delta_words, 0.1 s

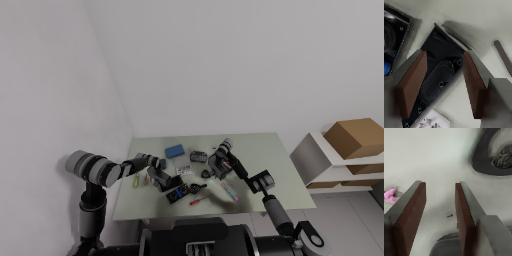R 169 1076 514, 1 100 0, -51 0 86, 21. L -199 1043 443, -5 100 3, -85 -5 52, 27. Camera 1152, 0 74 67, 100 0 0

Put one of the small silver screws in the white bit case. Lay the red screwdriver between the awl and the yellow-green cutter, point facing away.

R right 34 down 4 away 36 ccw 1 close 3 L right 58 near 22 cw 8 tipright 1 close 1
